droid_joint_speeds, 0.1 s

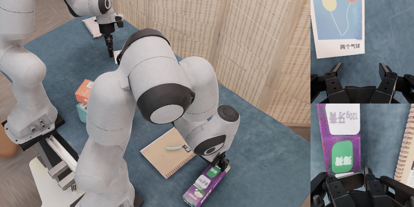R joints -60 11 30 -158 -16 167 117, 346 -410 37, 1 4 -100, -5 100 4, 0. L joints 9 24 7 -127 -25 129 23, 458 325 48, -23 -36 -91, -49 -76 42, 62. Camera -227 -674 1131, 44 44 -78, 71 -70 1

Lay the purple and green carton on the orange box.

[0.12, -0.26, -0.01, 0.01, 0.39, -0.23, -0.26, 1.00, 0.00, 0.00, 0.00, 0.00, 0.00, 0.00, 0.00, 0.27]
